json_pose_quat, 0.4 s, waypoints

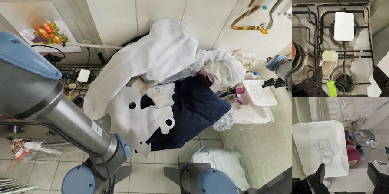R 538 -797 177, 17 1 -99, 1 100 1, 77. L 564 544 210, 37 0 -93, -1 -100 0, 88. Camera 68 -1 901, 47 2 -88, 2 -100 -1
{"right": {"position": [0.538, -0.797, 0.177], "rotation": [0.084, 0.004, 0.996, 0.004], "gripper": 0.077}, "left": {"position": [0.564, 0.544, 0.210], "rotation": [0.000, 0.982, -0.006, 0.191], "gripper": 0.088}}

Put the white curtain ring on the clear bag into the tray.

{"right": {"position": [0.449, -0.684, 0.308], "rotation": [0.057, 0.043, 0.997, 0.001], "gripper": 0.076}}
